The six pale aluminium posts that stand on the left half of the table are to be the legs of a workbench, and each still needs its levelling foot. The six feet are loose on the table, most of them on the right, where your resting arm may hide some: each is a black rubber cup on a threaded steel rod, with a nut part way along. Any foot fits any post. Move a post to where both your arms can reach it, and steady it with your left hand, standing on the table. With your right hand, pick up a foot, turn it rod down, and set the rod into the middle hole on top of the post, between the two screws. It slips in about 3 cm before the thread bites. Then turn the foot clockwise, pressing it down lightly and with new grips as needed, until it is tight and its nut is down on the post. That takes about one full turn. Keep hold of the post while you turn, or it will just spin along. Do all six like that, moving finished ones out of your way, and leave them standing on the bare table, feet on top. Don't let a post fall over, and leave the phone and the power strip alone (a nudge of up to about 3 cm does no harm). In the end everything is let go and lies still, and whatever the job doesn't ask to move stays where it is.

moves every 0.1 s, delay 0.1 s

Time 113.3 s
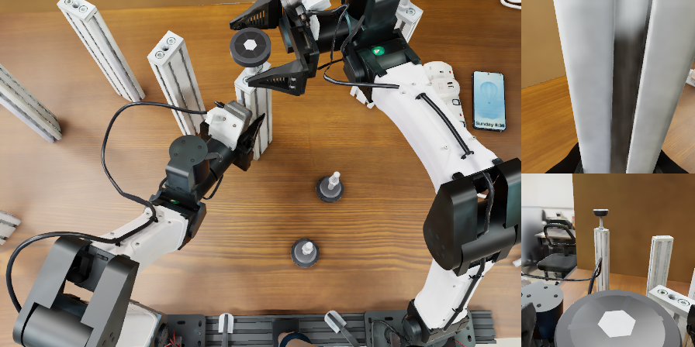C571 R486632344404498474474501596094 L493681345556519580582500443030

R500503500
R500502500
hold
hold
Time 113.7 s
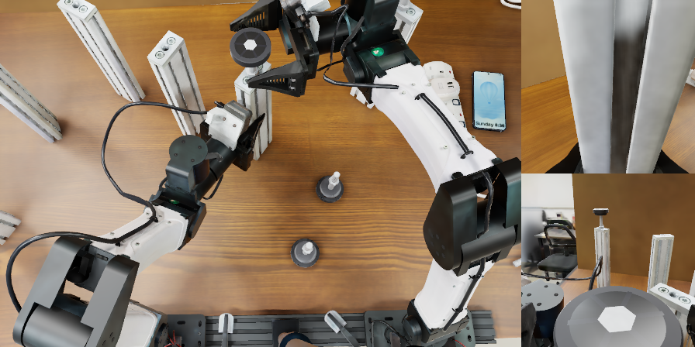C571 R486633344404498474474502596094 L493681345556519580582500443030

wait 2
R500500500500500500460
R500500500500500500460
R500500500500500500472
R500500500500500500488
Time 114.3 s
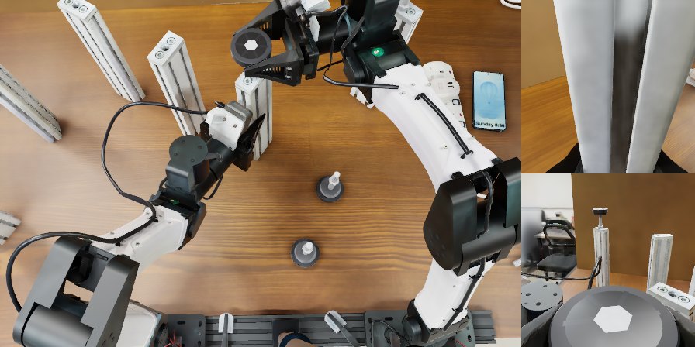C571 R486633344403498474474502597057 L493681345557519580582500442030

R500500500500500500488
R500500500500500500488
R499502505500506500490
R498503511500513499490
R499504513500523499490
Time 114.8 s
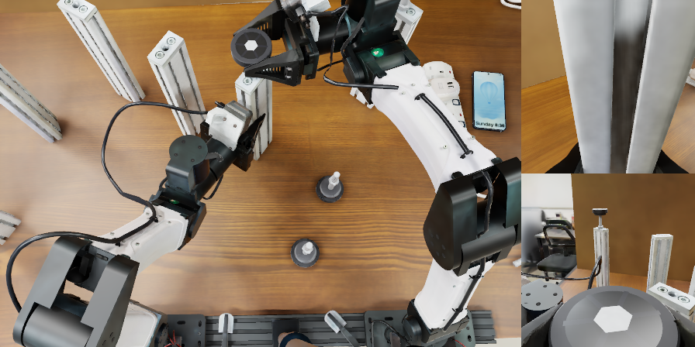C571 R486633344403498476476502597057 L493681345557519580582500442030

R500503517501531500490
R501504519500538500490
R503504521499543499490
R506504522499547499490
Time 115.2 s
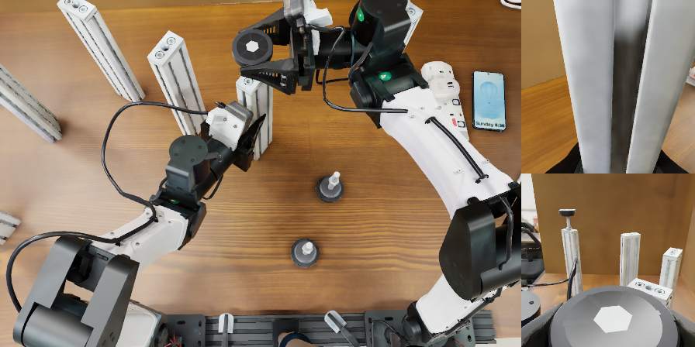C571 R487633345400498501501501600057 L493681345557519580581501442030

R509504522499549499490
R512504521499550499490
R514504520499550499490
R513504516499548499490
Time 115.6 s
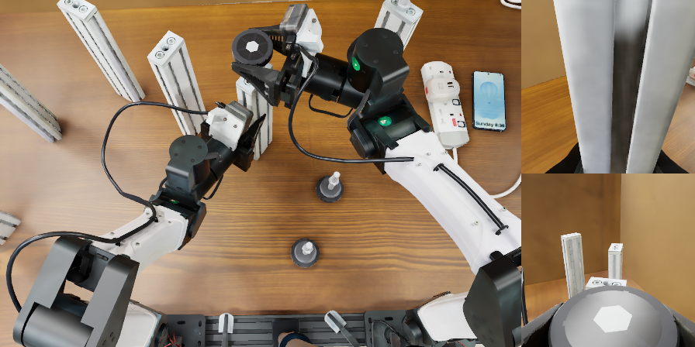C571 R488633347412498548547501588057 L493681345557519580581501442030

R512504511499545499490
R512504509499540499490
R513504507499534499490
R514504506499531499490
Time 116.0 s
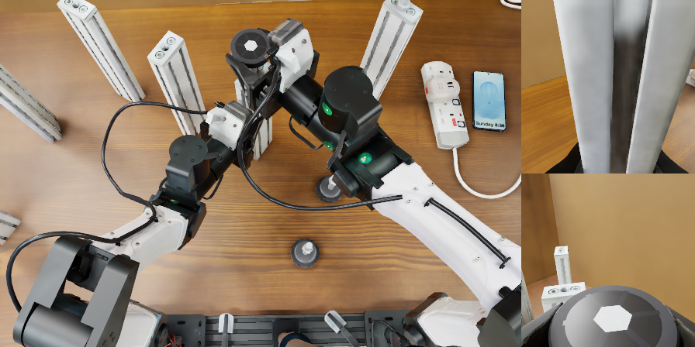C571 R489633349436498577577501564057 L493681345556519580582500443030

R513504504499529499490
R513504503499528499490
R512504503499528499490
R511504502499527498490
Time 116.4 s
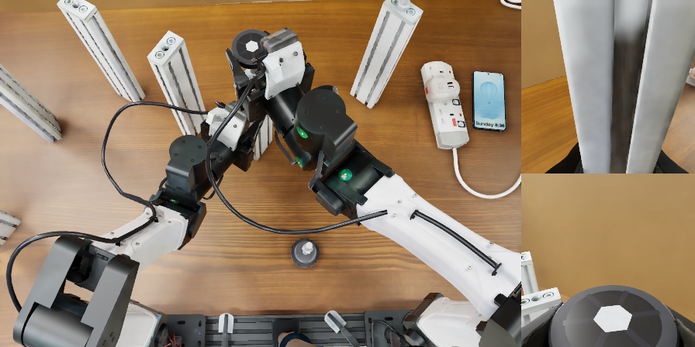C571 R491633349457498590590501543057 L493681344557519580581501441030

R510504502498527498490
R510504501498527498490
R510503501499528498490
R500500500500500500490
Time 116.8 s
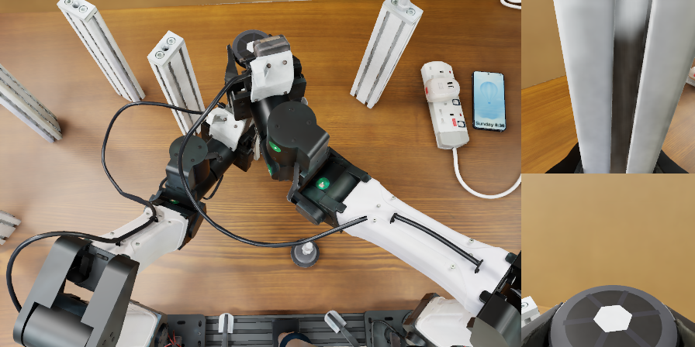C571 R492633349475498597597501525057 L493681344557519580581501441030

R500500500500500500490
R498501498
hold
hold
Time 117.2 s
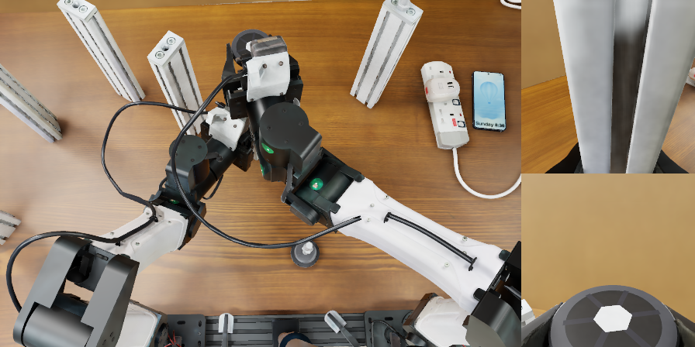C571 R491633349477498597597501523057 L493681345557519580581500442030

R499501499500500500538
R499501499500500500538
R500500499500500500522
hold
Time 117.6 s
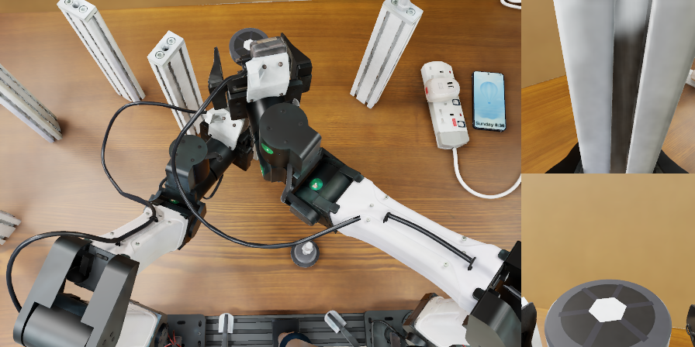C571 R491634349477498597597501523093 L493681345556519581582499443030

R500498499
hold
R503496487
R506494474
R518490453499502502500
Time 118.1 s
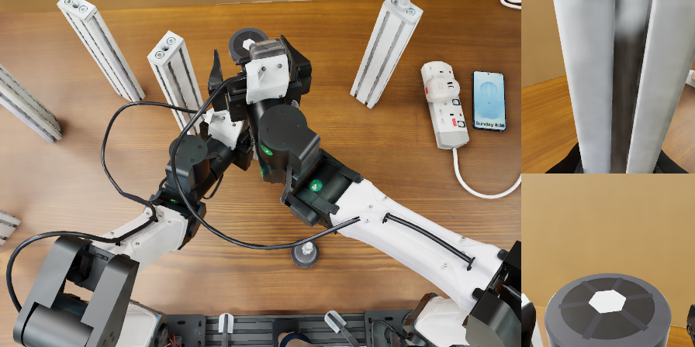C571 R491637347477500597597499523094 L493681345556519581582499443030

R531482440499504504500
R556491453494511509500 L500488500
R574507473489517512500 L500476500
R582523489484521514500 L500458499
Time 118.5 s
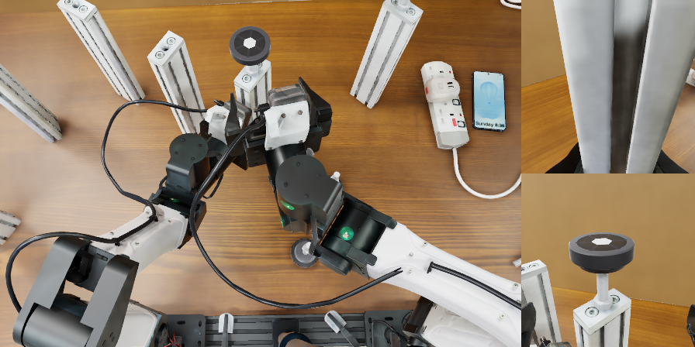C571 R501637331479507598598500521094 L493681345556521580582499443030

R583527496484522516500 L500443499504500500490
R582526496485522519500 L505433507508500498490
R579526494485521520500 L510424516513499496490
R575527491485519520500 L523421532516499495490
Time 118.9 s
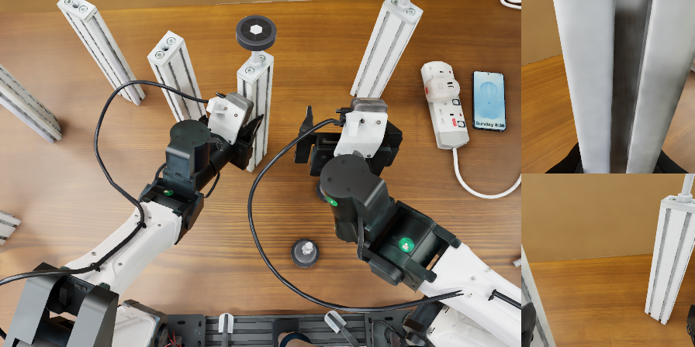C571 R530649328503528596600508495094 L492680344554535576582496443030

R570529489485518520500 L534419546519498493490
R567531486485516519500 L542421559519497493490
R565532484484515517500 L543426562517496493490
R563534481484514516495 L543426563517495493490
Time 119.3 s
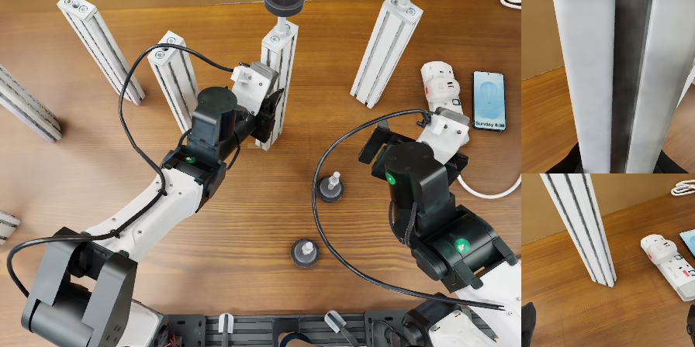C571 R558661324522548585593518467094 L504675357554536576582497443030

R560534479484512515495 L542422563517495493490
R558535477483510515500 L540422560518494492490
R556535476483508514500 L538422557519494492490
R553535474484506513500 L528432543518495492490
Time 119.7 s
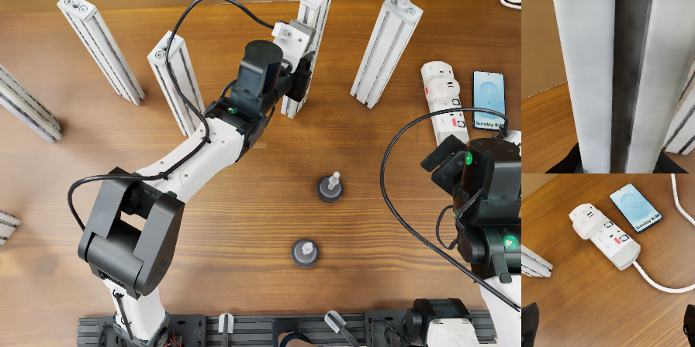C571 R587674314534569564574523437090 L520675378550537578584499446030

R552535473483504512500 L519442531517496492490
R552536471483504511500 L509441518516497492490
R554532472484504510500 L505434513517497491490
R557528472486504509500 L504423510518498490490
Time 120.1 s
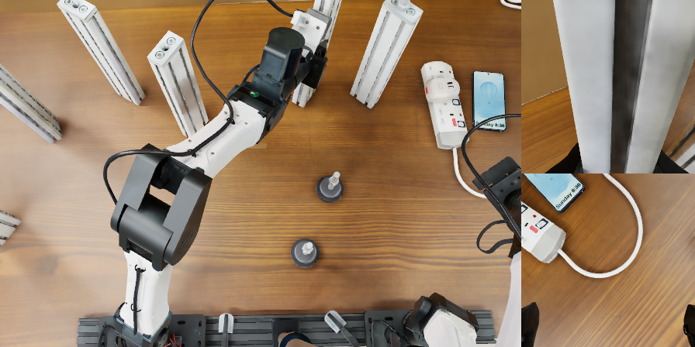C571 R609690302531586540558516420090 L523680383548538579585500448030

R561521473487504507500 L504423509518499490490
R565517474488505505500 L504423508518499490490
R567517474487506505500 L504423508518499491490
R560514476488505503500 L503429507516499492490
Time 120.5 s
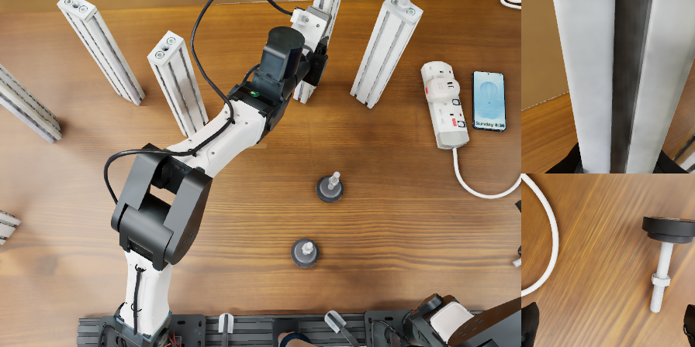C571 R626700291524595521546508412090 L524677384548534580586500449030

R553510479489504502500 L502441503512499494490
R535500488493501499500 L500457499508500496490
R522494495497499497500 L498470497505500497490
R512489500499498496500 L498478498504500498490
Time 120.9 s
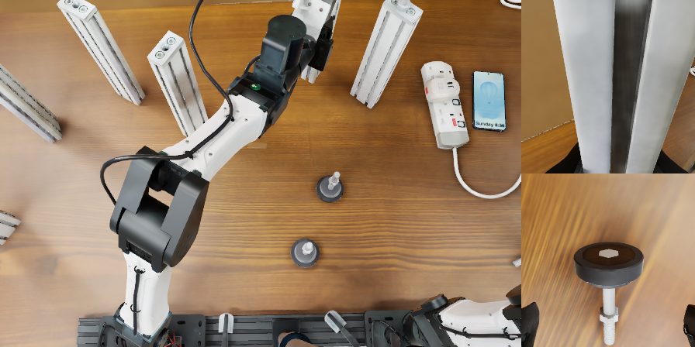C571 R639707284519598510540501408090 L525666386549525584586500449030

R511489501500498496500 L499486499
R511489501500498496500 L500493499
R510489502500498497500
R508492501
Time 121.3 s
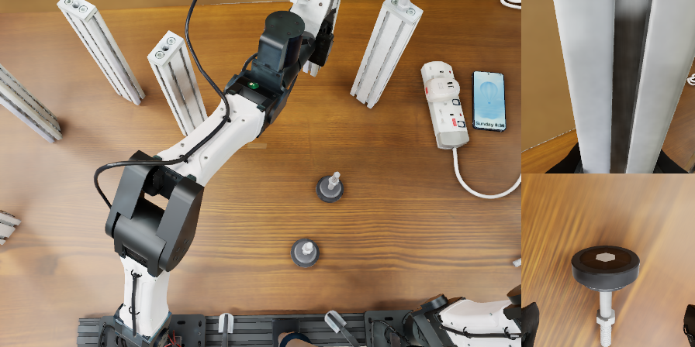C571 R641705285520597509541500409090 L525661386549521584586500449030

R505495500
R502499499
hold
hold
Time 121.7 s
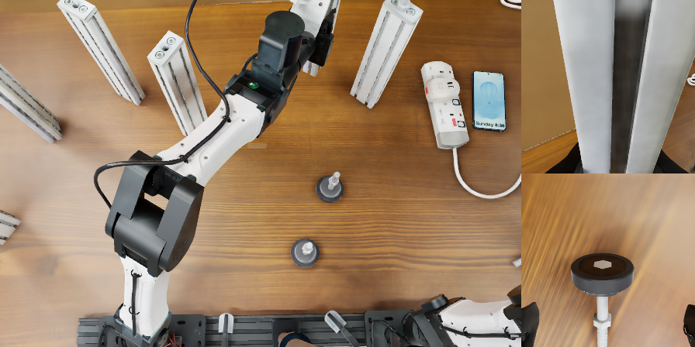C571 R642704285521597509542500409090 L525661386549521584586500449030

hold
R498509503501502500495 L500513500
R496517505501503500495 L500525500
R495527505501503500500 L499541499
R491536502499503503500 L499565498494500504490
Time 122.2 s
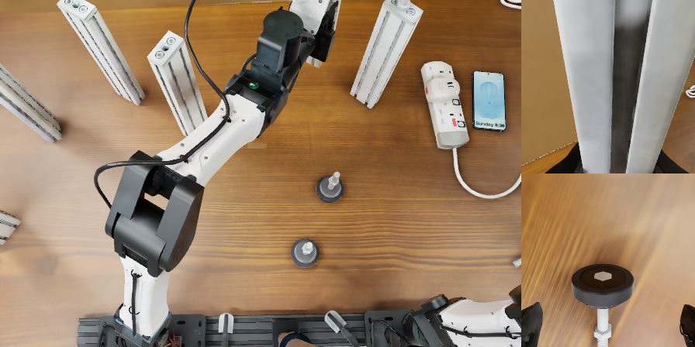C571 R644705286525596511541500409085 L525657387550513586586500449030

R490539501498502504500 L499580498490500506490
R492538501499502504500 L500585499490500506490
R493536501499502504500 L500583501489500506490
R493535501499501504500 L500583500488501507490
